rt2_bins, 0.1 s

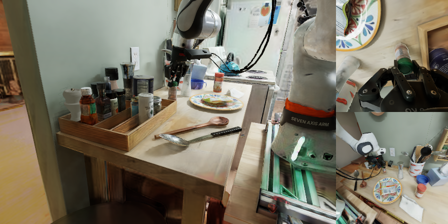R 492 -131 106, 21 -5 -98, 28 96 0, 40. Camera 109 649 293, 43 -83 -35, -88 -47 3

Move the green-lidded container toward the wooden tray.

0 128 128 128 128 128 128 255
